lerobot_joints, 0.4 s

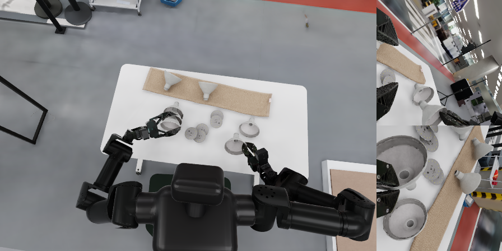R joints -50 -102 108 -139 -54 -11 -29, 318 -276 134, 77 27 -58, 39 -92 9, 5. L joints 3 41 -13 -106 12 -19 -46, 412 74 215, 35 -93 -12, -85 -27 -45, 62. Camera 13 33 1354, 31 -1 -95, 2 -100 1
{"right_j1.pos": -50.0, "right_j2.pos": -101.9, "right_j3.pos": 108.4, "right_j4.pos": -139.4, "right_j5.pos": -53.9, "right_j6.pos": -11.0, "right_j7.pos": -28.8, "right_grip.pos": 5, "left_j1.pos": 3.1, "left_j2.pos": 40.5, "left_j3.pos": -13.3, "left_j4.pos": -106.3, "left_j5.pos": 12.4, "left_j6.pos": -18.8, "left_j7.pos": -45.5, "left_grip.pos": 65}

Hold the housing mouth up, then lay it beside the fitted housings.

{"right_j1.pos": -56.7, "right_j2.pos": -102.4, "right_j3.pos": 86.3, "right_j4.pos": -142.2, "right_j5.pos": -83.1, "right_j6.pos": 12.0, "right_j7.pos": -2.9, "right_grip.pos": 0, "left_j1.pos": 6.2, "left_j2.pos": 40.3, "left_j3.pos": -14.1, "left_j4.pos": -107.3, "left_j5.pos": 9.9, "left_j6.pos": -25.5, "left_j7.pos": -45.6, "left_grip.pos": 67}
